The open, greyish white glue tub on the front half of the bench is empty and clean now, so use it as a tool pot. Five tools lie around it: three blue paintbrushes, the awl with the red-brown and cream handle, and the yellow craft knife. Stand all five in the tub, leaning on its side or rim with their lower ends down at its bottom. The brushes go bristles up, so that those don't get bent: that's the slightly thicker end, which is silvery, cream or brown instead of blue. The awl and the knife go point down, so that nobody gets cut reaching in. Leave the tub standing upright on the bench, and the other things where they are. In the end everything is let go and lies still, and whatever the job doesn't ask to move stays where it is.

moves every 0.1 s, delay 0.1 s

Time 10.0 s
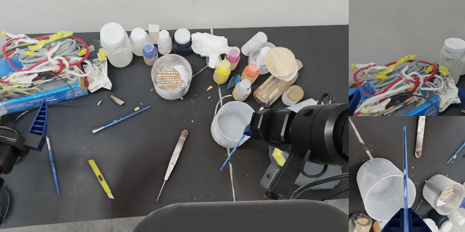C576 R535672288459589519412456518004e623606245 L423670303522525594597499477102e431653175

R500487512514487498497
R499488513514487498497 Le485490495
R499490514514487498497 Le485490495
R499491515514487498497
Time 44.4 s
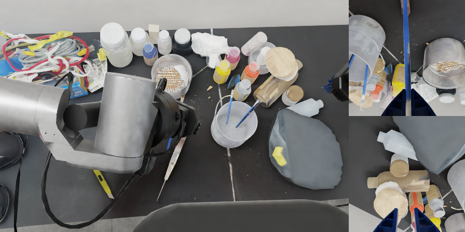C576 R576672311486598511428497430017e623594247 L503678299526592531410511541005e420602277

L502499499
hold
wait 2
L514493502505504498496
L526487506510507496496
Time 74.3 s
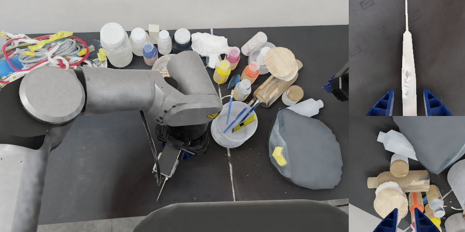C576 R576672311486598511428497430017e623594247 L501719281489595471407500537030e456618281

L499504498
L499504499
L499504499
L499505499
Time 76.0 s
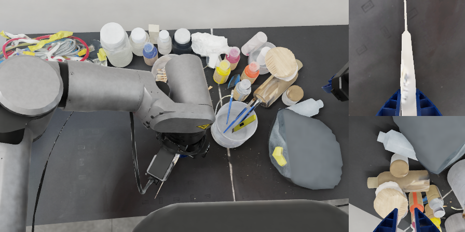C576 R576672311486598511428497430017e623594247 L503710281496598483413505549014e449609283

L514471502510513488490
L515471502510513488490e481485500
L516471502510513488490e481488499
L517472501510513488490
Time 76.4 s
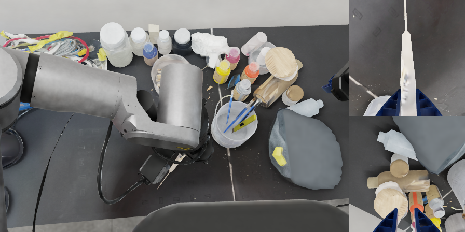C576 R576672311486598511428497430017e623594247 L508699282509599496424510564014e442602284

L516472501510513489490
L516471502511513489490
L517471502511513488490
L516472501510513488490
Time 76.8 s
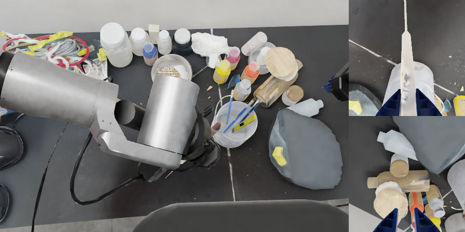C576 R576672311486598511428497430017e623594247 L515688283525596508439510579014e436597283

L516472502510513488490
L509483501506507493490e489501497
L502495500e496504499
hold
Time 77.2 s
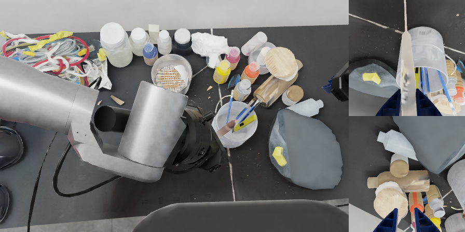C576 R576672311486598511428497430017e623594247 L520679284539591514451507587014e431595281

hold
hold
L506489501504505496490
L513478501508511491490
L517472502510513488490
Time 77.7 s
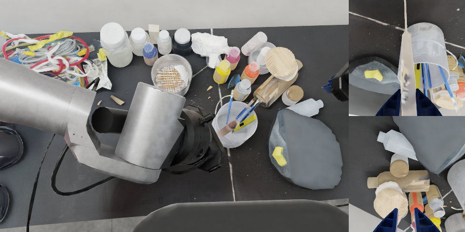C576 R576672311486598511428497430017e623594247 L522677284543589516456506590014e429595281

L516472502510512488490
L519475502509512488490
L523478502509513488490
L526485503510512489490
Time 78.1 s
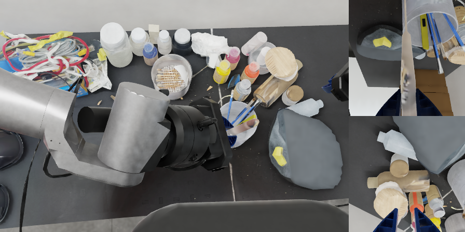C576 R576672311486598511428497430017e623594247 L530666285561578518474497597014e424594279

L528490504510512489490
L530499502509513488490e504527502
L529506504509512488490e505532501
L516521504505507492490
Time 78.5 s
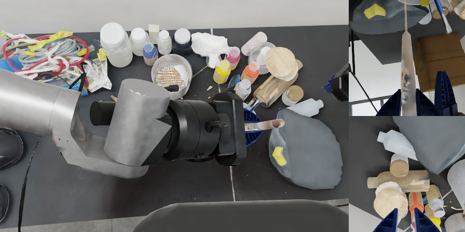C576 R576672311486598511428497430017e623594247 L543663287577561516493483598014e424602279

L504532505502504496490
L495539504
L492538504
L495524502
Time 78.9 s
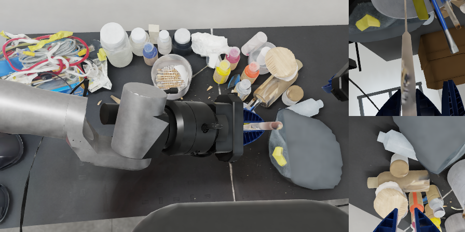C576 R576672311486598511428497430017e623594247 L543674289580558515496480598014e424612278

L495521502
L496523502
L493528502
L495523502
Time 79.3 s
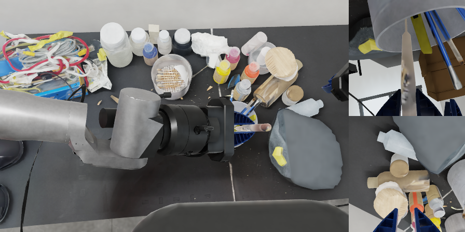C576 R576672311486598511428497430017e623594247 L541683290580558514496481598014e424618276

L496519502
L496516501
L498509500500500501514
L500504500500500501514
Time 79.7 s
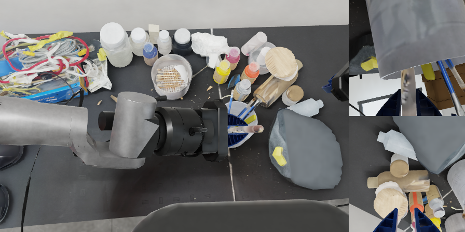C576 R576672311486598511428497430017e623594247 L539691291580559514496481598015e423621275

L501501500500500500512
hold
hold
hold
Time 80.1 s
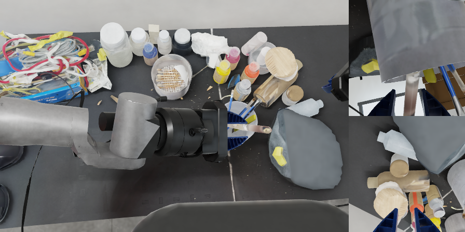C576 R576672311486598511428497430017e623594247 L539691291580559514496481598027e423621275

hold
L490489498500500501500
L481479497500500502500
L477471498499500508500
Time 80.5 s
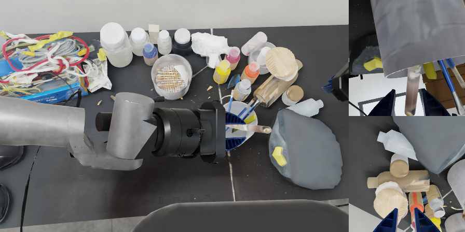C576 R576672311486598511428497430017e623594247 L536687290579560514496481598027e422615276

L478468498498500514500
L483463499500501515500
L484463500500501515500e515429503
L485454500500501509500
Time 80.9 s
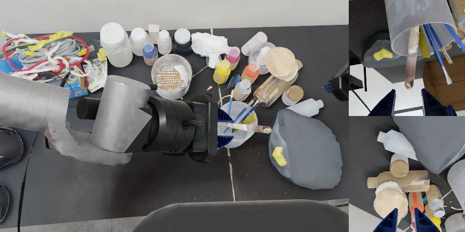C576 R576672311486598511428497430017e623594247 L529676288567573511499486599027e422595278

L486445501501500503500
L492465501e488474487
L498488501e493498496
hold
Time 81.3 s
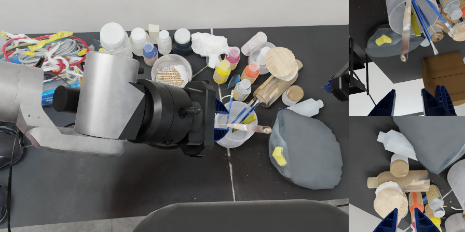C576 R576672311486598511428497430017e623594247 L525660288563577512500485599027e421577274

hold
hold
hold
hold
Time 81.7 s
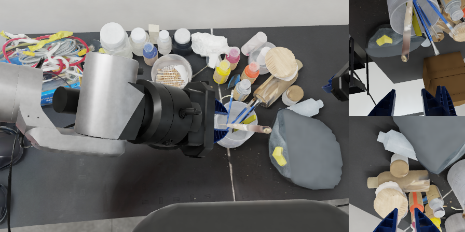C576 R576672311486598511428497430017e623594247 L524660288563577511500485599027e421578274

hold
hold
hold
hold
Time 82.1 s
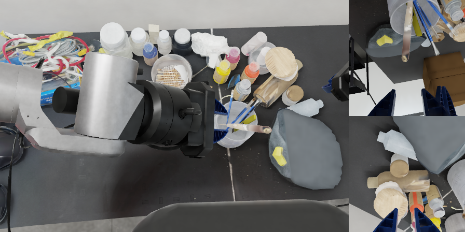C576 R576672311486598511428497430017e623594247 L524660288563577511500485599027e421578274

hold
hold
hold
hold
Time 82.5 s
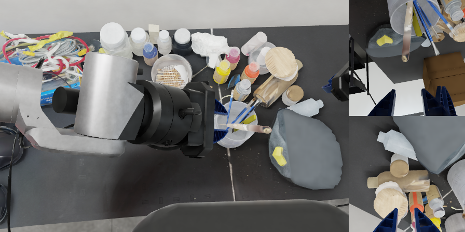C576 R576672311486598511428497430017e623594247 L524660288563577511500485599027e421578274

done
